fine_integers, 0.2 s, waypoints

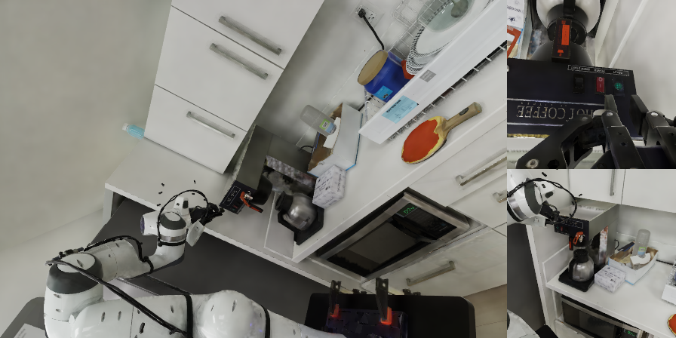R 446 -393 428, 30 -59 -75, 90 44 2, 21. Camera -729 17 568, 85 -50 -15, -34 -31 -89
44603,-39339,42832,13170,20922,-4808,2055

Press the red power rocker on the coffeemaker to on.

42465,-35941,45274,13204,20924,-4918,6136
